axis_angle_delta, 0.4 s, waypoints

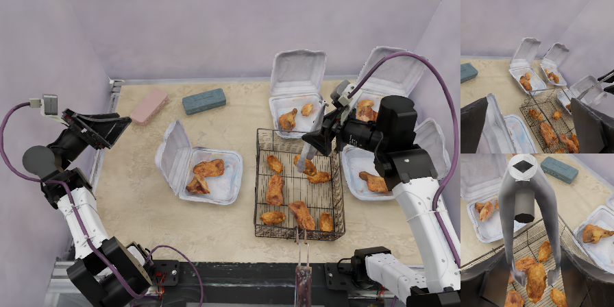R 284 -148 334, 55 79 -27, 81 -58 -2, 51. L 292 317 377, 80 -59 13, -54 -62 57, 87. Camera -157 3 986, 50 6 -87, 3 -100 -5

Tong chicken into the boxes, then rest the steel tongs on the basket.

right position: 1.0 -1.1 0.3; rotation: -0.15 0.04 -0.99 2.5; gripper: 2.6
left position: 0.1 0.1 -0.1; rotation: -0.61 0.48 0.63 0.3; gripper: 8.8
